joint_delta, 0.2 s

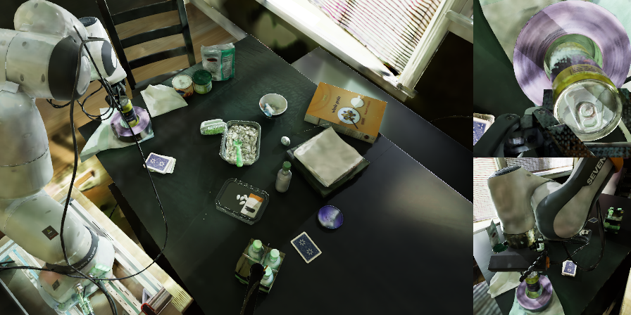R joints 7 23 32 -125 -21 142 108, 435 350 156, 1 -2 -100, 80 60 0, 57. Camera 82 -510 1086, 40 34 -85, 64 -76 0

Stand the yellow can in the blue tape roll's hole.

R509522490504488515511478
